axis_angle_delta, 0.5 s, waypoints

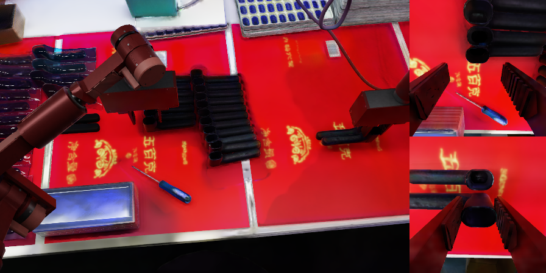R 455 -429 77, 0 0 -100, 1 -100 0, 32. L 529 117 89, 0 1 -100, 2 -100 -1, 55. Camera 73 14 949, 42 -4 -91, -8 -100 0

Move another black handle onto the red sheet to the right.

right position: 0.1 0.1 -1.8; rotation: -0.61 -0.28 -0.75 0.6; gripper: 2.0
left position: 0.8 -0.3 -2.0; rotation: -0.05 -0.16 0.99 0.6; gripper: 5.6
